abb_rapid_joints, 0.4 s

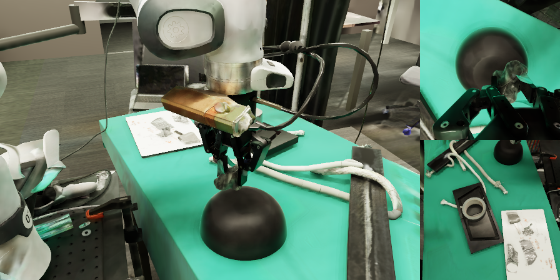R joints -12 -12 10 -152 2 141 -39, 417 -19 136, 1 -4 -100, -58 82 -4, 36. Camera 260 -487 493, 21 84 -50, 97 -24 0
MoveAbsJ [-11.5,-11.6,9.7,-151.9,1.6,140.8,-39.1], vmax, fine, tool0;
g_MoveTo 36.2;

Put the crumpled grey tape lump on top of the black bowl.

MoveAbsJ [-12.8,-6.5,9.4,-149.7,-1.5,143.7,-38.4], vmax, fine, tool0;
g_MoveTo 0.1;
